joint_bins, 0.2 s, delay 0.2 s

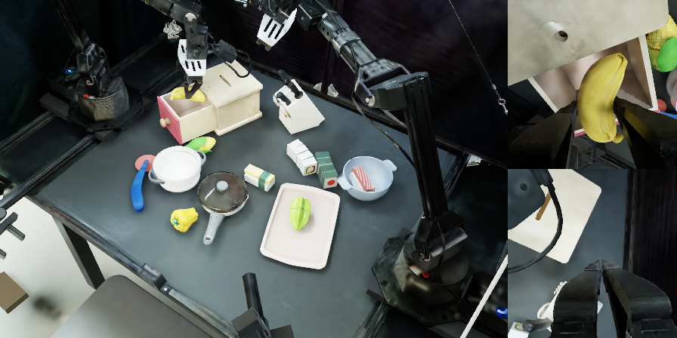R joints -26 34 -46 3 66 -36, 261 111 248, 20 54 -82, 95 10 29, 0. L joints 26 -11 35 -3 72 -22, 101 244 129, -10 9 -99, -66 -75 0, 31. Camera -605 -449 915, 55 37 -75, 57 -82 1

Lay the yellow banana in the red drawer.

128 128 128 128 128 128 0 128 132 131 128 121 128 0
